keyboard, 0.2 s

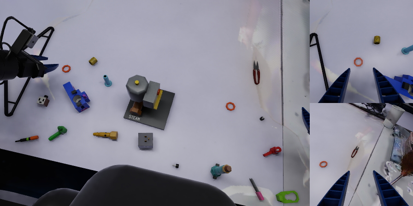R 461 574 208, -7 49 87, 94 -26 22, 49. L -382 663 420, 36 77 53, 84 -2 -54, 49. Camera 776, 0 93 37, 100 0 0

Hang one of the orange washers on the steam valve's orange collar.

R> a18 f17 w13 k3 e1 l3 x1 L> a1 f12 w3 k1 j1
